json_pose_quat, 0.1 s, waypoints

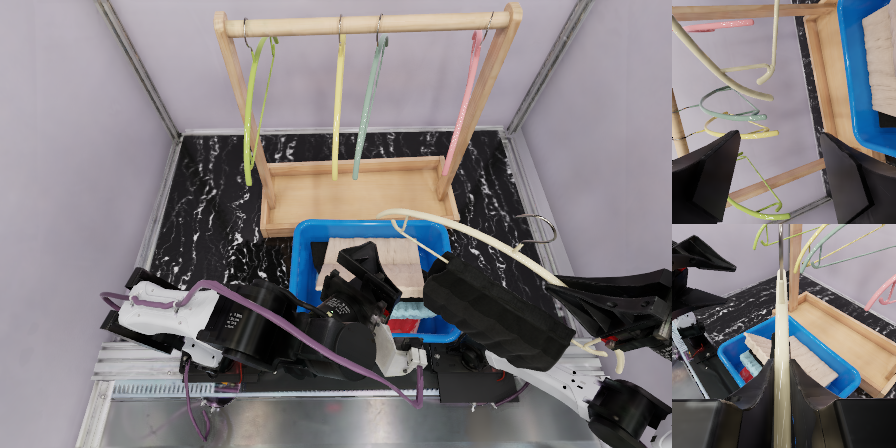R 3 -268 503, 62 78 3, 78 -62 0, 11. L 59 -23 432, 64 -66 -40, -39 18 -90, 69. Camera -165 22 957, 50 0 -87, -1 -100 -1
{"right": {"position": [0.003, -0.268, 0.503], "rotation": [0.311, -0.628, -0.303, -0.645], "gripper": 0.011}, "left": {"position": [0.059, -0.023, 0.432], "rotation": [0.166, -0.372, 0.751, -0.520], "gripper": 0.069}}

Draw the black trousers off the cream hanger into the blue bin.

{"right": {"position": [0.027, -0.217, 0.512], "rotation": [0.369, -0.633, -0.297, -0.613], "gripper": 0.000}, "left": {"position": [0.058, -0.023, 0.432], "rotation": [0.165, -0.373, 0.749, -0.522], "gripper": 0.068}}
